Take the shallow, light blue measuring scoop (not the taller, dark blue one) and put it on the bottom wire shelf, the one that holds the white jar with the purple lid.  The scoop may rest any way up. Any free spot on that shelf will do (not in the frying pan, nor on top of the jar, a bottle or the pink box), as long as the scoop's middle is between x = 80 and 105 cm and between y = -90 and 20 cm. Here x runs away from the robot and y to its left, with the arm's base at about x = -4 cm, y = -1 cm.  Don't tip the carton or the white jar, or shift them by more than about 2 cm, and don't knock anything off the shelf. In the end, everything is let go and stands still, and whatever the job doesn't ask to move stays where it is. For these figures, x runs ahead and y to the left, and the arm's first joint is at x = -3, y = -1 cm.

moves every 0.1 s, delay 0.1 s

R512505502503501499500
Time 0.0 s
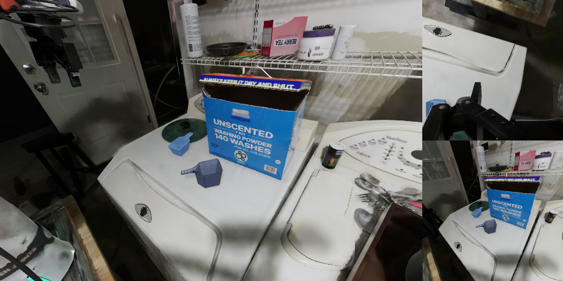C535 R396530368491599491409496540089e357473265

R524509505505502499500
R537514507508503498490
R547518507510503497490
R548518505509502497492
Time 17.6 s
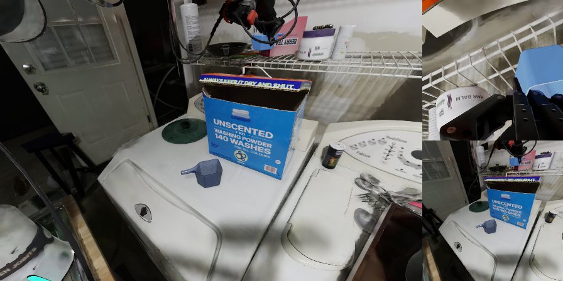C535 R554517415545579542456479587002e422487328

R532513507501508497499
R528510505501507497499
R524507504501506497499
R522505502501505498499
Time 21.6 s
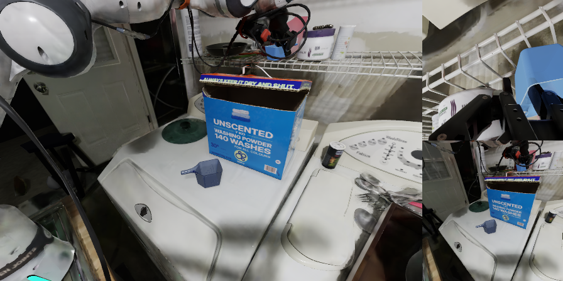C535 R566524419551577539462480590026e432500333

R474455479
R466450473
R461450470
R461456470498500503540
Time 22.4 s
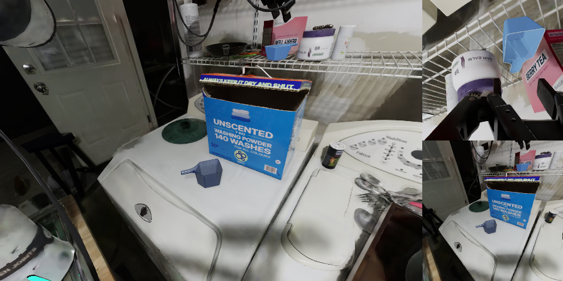C535 R555497410552576540461479590057e422487327

R490508493498500502531
R492508493499500502522
R492505493499500501513
R492503494
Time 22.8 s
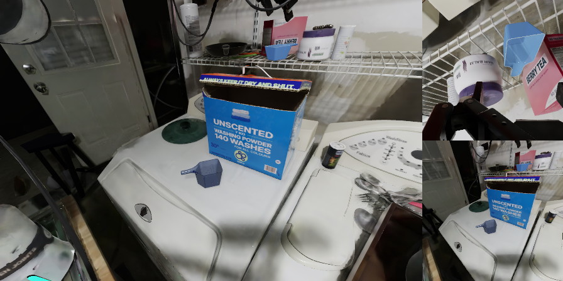C535 R554499409551577539462480590089e421485326

R494502496
R496502498
R500503500
R502502501
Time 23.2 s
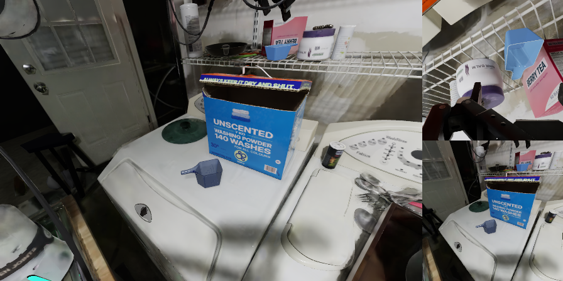C535 R551499407550578538462479590089e419483325

R503502502
R503500502
R503499502
R502498501
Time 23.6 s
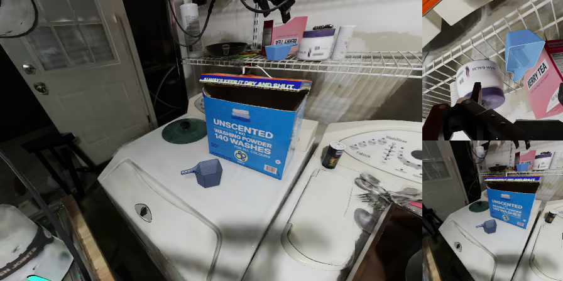C535 R552500408550577539462479590089e418483325

R502498501
R502498501
R502499501
R502499501
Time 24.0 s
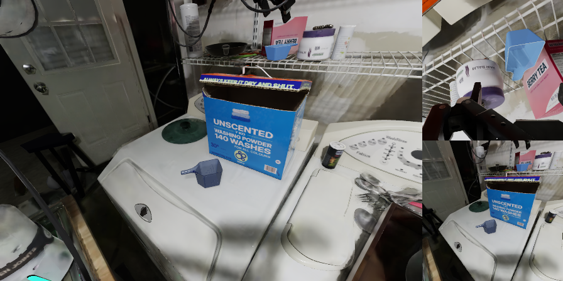C535 R552500408551577539462480590089e418483325

R502499501
R502499501
R502499501
R502499501
R502500501
R502501501
R501502501
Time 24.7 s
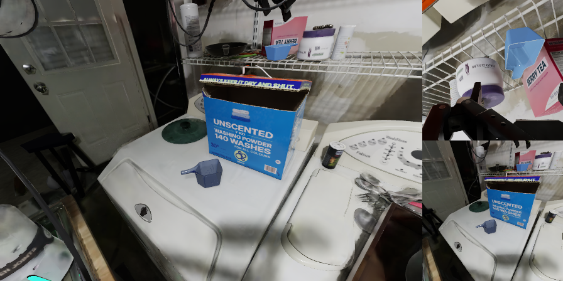C535 R552499408551577539462480590089e418483325

R501502501
hold
hold
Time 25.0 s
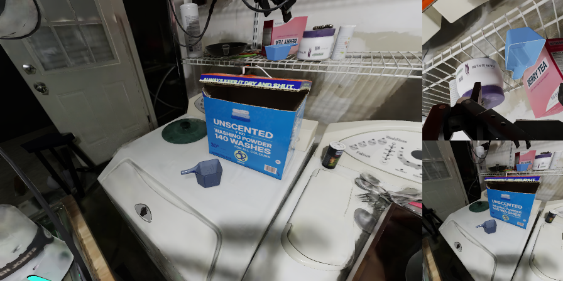C535 R552500408551577539462480590089e419483325

done
